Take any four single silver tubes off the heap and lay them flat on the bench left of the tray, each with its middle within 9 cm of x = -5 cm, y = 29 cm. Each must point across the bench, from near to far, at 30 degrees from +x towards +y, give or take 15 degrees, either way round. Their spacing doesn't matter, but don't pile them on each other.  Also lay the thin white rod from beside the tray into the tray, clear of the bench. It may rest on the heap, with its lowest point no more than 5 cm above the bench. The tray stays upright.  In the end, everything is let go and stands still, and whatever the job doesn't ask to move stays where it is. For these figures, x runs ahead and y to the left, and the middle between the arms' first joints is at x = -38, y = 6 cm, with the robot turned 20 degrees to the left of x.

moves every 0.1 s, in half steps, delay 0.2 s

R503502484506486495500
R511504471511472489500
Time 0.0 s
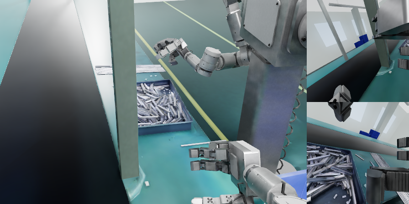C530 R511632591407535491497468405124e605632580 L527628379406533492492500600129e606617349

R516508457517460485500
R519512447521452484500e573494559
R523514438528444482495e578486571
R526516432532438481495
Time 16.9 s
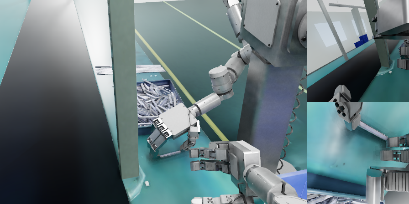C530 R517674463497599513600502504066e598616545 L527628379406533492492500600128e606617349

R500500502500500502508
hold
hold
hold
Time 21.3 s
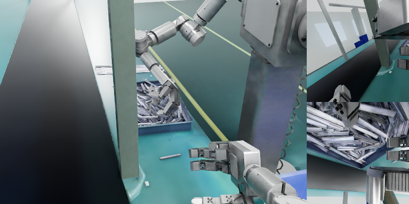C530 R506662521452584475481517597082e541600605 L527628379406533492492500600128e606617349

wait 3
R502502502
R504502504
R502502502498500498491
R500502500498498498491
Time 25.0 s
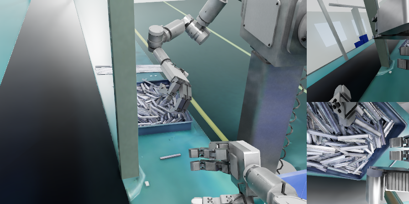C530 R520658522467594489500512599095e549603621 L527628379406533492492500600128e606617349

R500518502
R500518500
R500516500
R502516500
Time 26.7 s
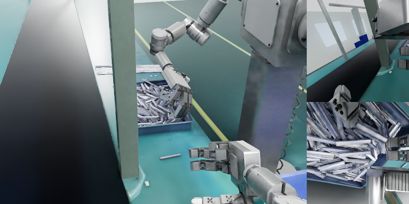C530 R522664522466594496501505600079e549605620 L527628379406533492492500600128e606617349

R502502500498500498491e511514493
hold
hold
R500494500
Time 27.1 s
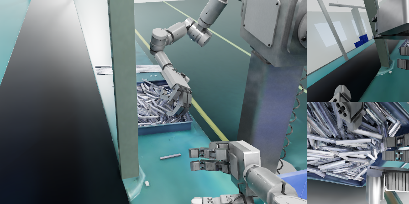C530 R521664522465594495501506600063e550606619 L527628379406533492492500600128e606617349

R500488500
R500482502
R500474502
R498472500
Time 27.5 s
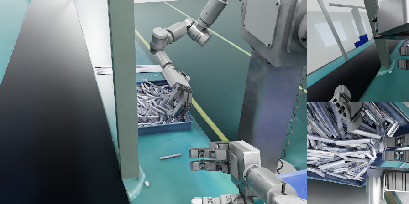C530 R522662522466594495501506600063e550605620 L527628379406533492492500600128e606617349

R498474500
R498486500
R500496502e506510497
Re508510497
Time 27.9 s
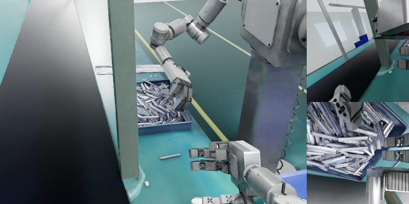C530 R521657522466594495501506600063e549604622 L527628379406533492492500600128e606617349

hold
hold
hold
hold
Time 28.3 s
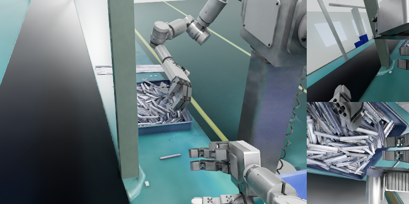C530 R521656523465594495501506600063e550604622 L527628379406533492492500600128e606617349

hold
hold
R494498501498488500518
R490496505494476497517
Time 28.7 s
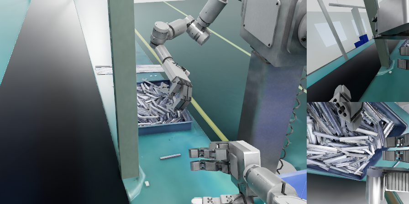C530 R521656523466594495501506600063e549604621 L527628379406533492492500600128e606617349

R492498505494476495523
R492504503494478495518
R494508501496484498508
R496508502498490498500
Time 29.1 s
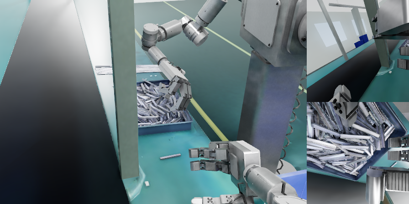C530 R519657524469594487486509599091e545603614 L527628379406533492492500600128e606617349

R498506502
hold
hold
hold
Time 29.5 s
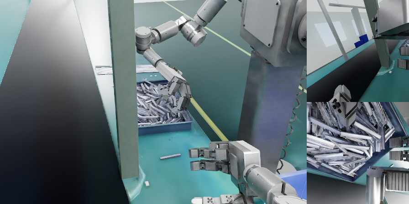C530 R519659524471594483480511597095e542601608 L527628379406533492492500600128e606617349

R496504500498498500488
R492510499496498500488
R494514499
R498518498
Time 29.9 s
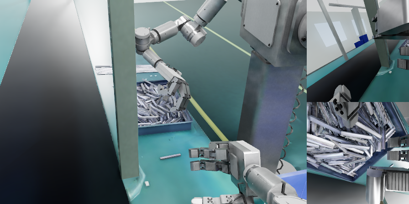C530 R518659524471594482479512597082e542601607 L527628379406533492492500600128e606617349

R500516498
R500514500
R500512500
R500508500
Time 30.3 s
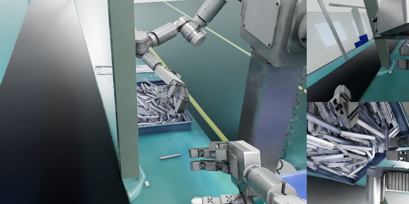C530 R517663524471594481479513597081e541601604 L527628379406533492492500600128e606617349

R500504500
hold
hold
hold
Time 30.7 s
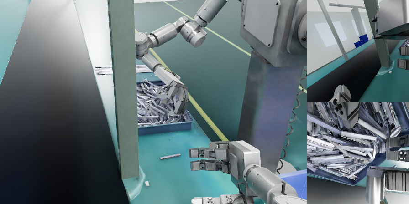C530 R517664524471594481479513597081e541601603 L527628379406533492492500600128e606617349

R502500500502498502500
R504498500
R502502500
R502506500
R502504500
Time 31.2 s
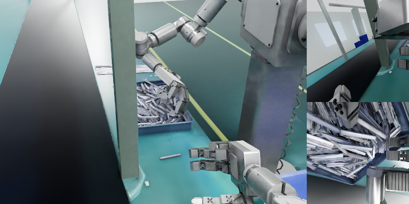C530 R517663524470594481478512597081e541601603 L527628379406533492492500600128e606617349

hold
hold
hold
R500502500502498502492
R500502500500498500492
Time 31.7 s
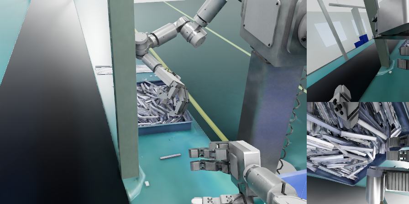C530 R517664524471594481478512597081e541601603 L527628379406533492492500600128e606617349

R500502500498500500490
R500502502500500500491
hold
hold
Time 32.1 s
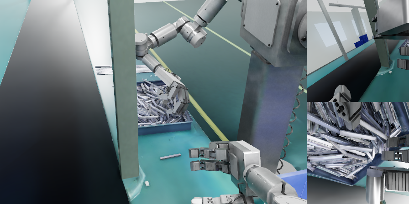C530 R518664524470593480477513596067e541601602 L527628379406533492492500600128e606617349

R500496500
R500490500
R500480500
R500474500
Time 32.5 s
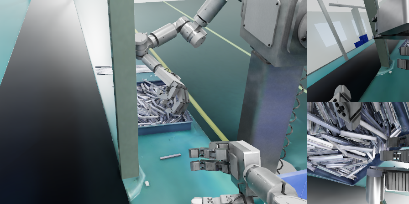C530 R517664524470594481477513597066e541601603 L527628379406533492492500600128e606617349

R500474500
R500474500
R500484500
hold
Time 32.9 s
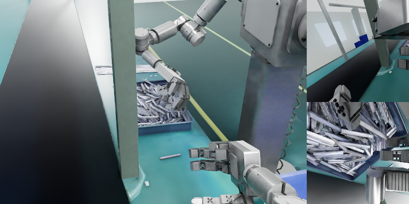C530 R518659524470594481477512597066e541600606 L527628379406533492492500600128e606617349

hold
hold
R496478498496508502500
R494456495492518505500
R489464493487534507500
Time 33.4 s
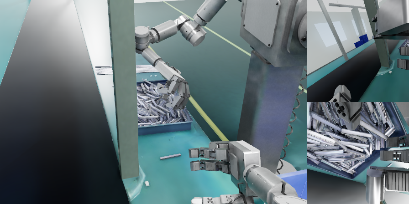C530 R517656524470593481478513597066e542601608 L527628379406533492492500600128e606617349

R483476490483548509500
R481486484477558506500
R482494476474564504500
R483500466476566498500
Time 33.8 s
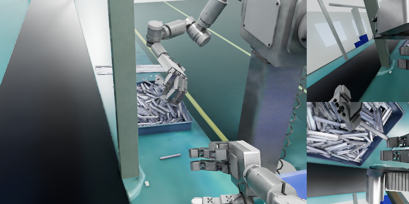C530 R514649521459589481506524597066e554607621 L527628379406533492492500600128e606617349

R486504459474566494500
R491510445475566490500
R494516433477566482500
R499522418482566476500
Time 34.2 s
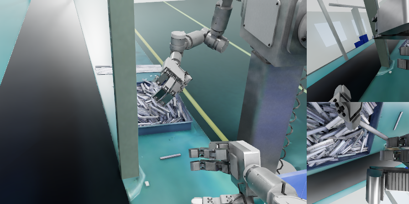C530 R510649513452587487551540576066e575621622 L527628379406533492492500600128e606617349

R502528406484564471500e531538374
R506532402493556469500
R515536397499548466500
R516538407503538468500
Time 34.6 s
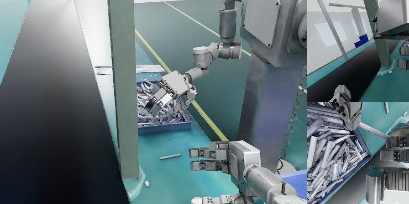C530 R511655495465594497587534537064e586630600 L527628379406533492492500600128e606617349

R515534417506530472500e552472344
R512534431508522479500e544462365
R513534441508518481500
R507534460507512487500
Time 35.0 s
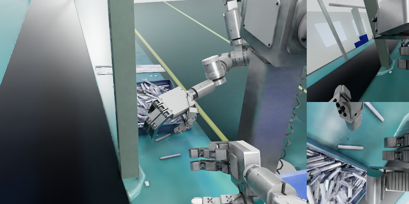C530 R514664476486599508598513512064e593628568 L527628379406533492492500600128e606617349

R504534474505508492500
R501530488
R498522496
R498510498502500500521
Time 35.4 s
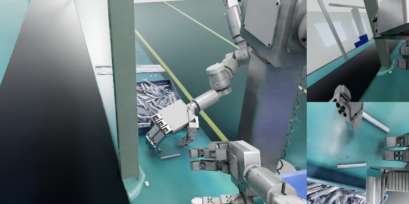C530 R516673468497599513600502504064e594622553 L527628379406533492492500600128e606617349

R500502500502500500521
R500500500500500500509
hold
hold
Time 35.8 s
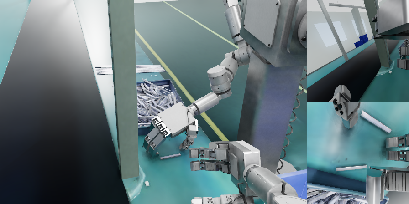C530 R516674468497599514600503504081e593621552 L527628379406533492492500600128e606617349

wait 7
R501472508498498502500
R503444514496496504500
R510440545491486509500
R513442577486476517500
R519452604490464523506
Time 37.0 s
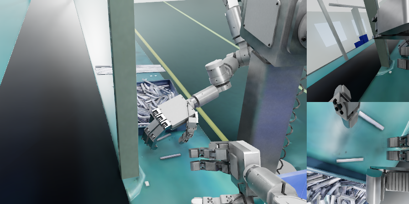C530 R515665471492599511600507507082e595624559 L527628379406533492492500600128e606617349

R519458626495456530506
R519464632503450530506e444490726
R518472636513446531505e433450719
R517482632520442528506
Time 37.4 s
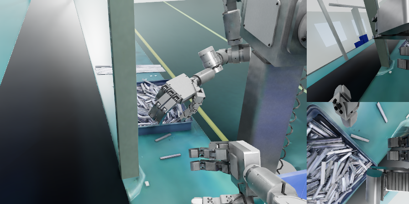C530 R519654494472596500591526534087e592631597 L527628379406533492492500600128e606617349

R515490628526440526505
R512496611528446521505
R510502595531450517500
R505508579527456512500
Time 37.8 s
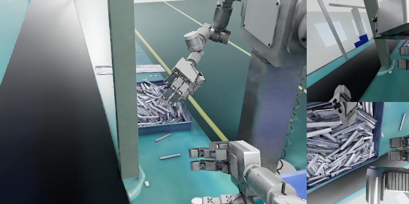C530 R522650522454589498561534572093e576613636 L527628379406533492492500600128e606617349

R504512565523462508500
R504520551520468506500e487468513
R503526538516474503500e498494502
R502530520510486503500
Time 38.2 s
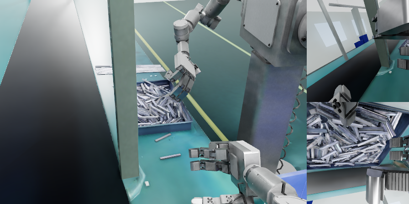C530 R524652537448585498532522592095e566594648 L527628379406533492492500600128e606617349

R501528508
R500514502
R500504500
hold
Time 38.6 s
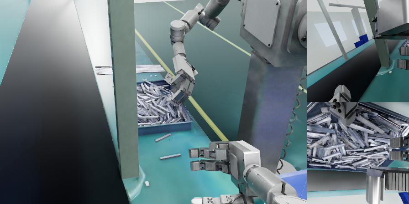C530 R524657542447585499524516596095e566594648 L527628379406533492492500600128e606617349

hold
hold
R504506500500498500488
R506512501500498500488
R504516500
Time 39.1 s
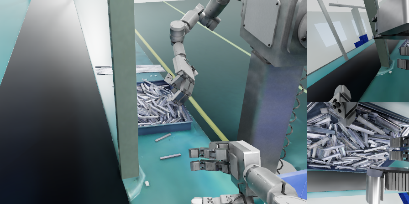C530 R524658542447585499523516596089e566595648 L527628379406533492492500600128e606617349

R502518500
R502516500
R500514498
R500512498e511518493
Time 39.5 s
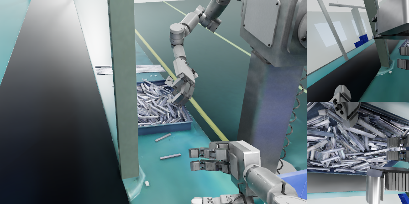C530 R525661542447584498523516596082e567597647 L527628379406533492492500600128e606617349

R500510500e513516493
R500506500
hold
hold
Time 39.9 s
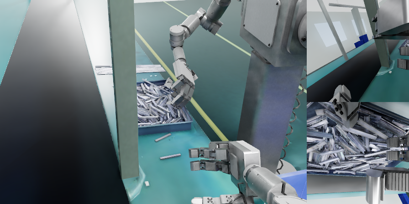C530 R524663542446584498523517596081e568600646 L527628379406533492492500600128e606617349

hold
R502500500
R504502500
R502504500500500500492
R500502500500500500492
R500502500500498500490
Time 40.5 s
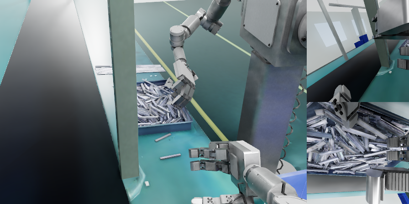C530 R525663541446584498522517596080e569600646 L527628379406533492492500600128e606617349

R500504500498498500491
hold
hold
R502494500
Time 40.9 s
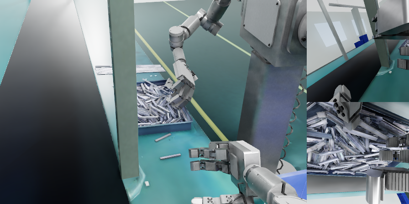C530 R524664542446584497522518596066e569601645 L527628379406533492492500600128e606617349

R502488500
R500482500
R498476500
R500472500
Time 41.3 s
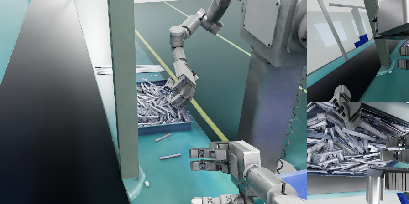C530 R525662541447585497522518596066e569600646 L527628379406533492492500600128e606617349

R500472500
R498486502
hold
hold
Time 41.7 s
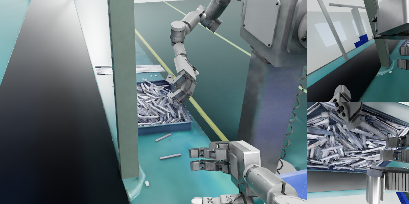C530 R525657541447585497522518596066e568597648 L527628379406533492492500600128e606617349

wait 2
R504478482492506495500
R505456466487510489500
R508466434474522478500
R512484407465532467500
